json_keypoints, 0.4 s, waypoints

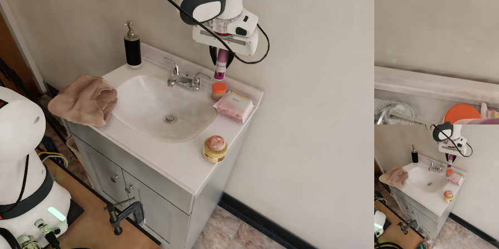R 638 -160 155, 38 6 -93, 14 -99 0, 37. Camera -34 -413 540, 62 34 -70, 54 -84 7
{"arm": {"points": [593.2, -166.2, 266.2, 634.4, -131.4, 155.3, 642.2, -187.7, 155.1]}}

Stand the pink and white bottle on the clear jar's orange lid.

{"arm": {"points": [614.5, -168.9, 235.6, 655.6, -138.0, 124.2, 662.6, -188.7, 124.5]}}
